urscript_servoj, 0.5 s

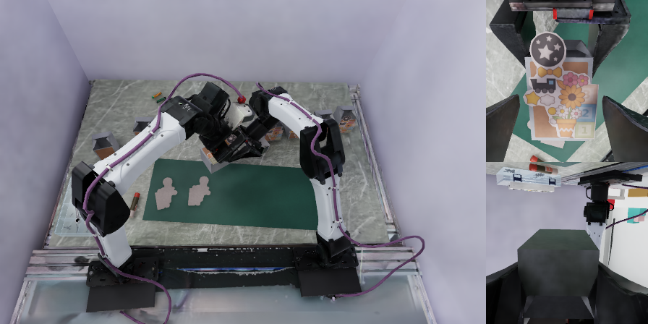R joints 22 129 107 -78 -54 77, 317 -11 157, -40 71 -58, -87 -49 0, 63. L joints -42 104 102 -57 9 16, 304 9 213, 27 -45 -85, -87 -50 -1, 87. Camera -160 24 952, 48 -9 -87, -8 -100 6
servoj([0.3800, 2.2589, 1.8709, -1.3669, -0.9424, 1.3439]) # right
rq_move(73) # right
servoj([-0.7345, 1.8093, 1.7742, -1.0035, 0.1564, 0.2756]) # left
rq_move(3) # left

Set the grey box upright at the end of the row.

servoj([0.3800, 2.2589, 1.8709, -1.3696, -0.9451, 1.3439]) # right
rq_move(106) # right
servoj([-0.7498, 1.9029, 2.0291, -1.1604, 0.1509, 0.2634]) # left
rq_move(13) # left
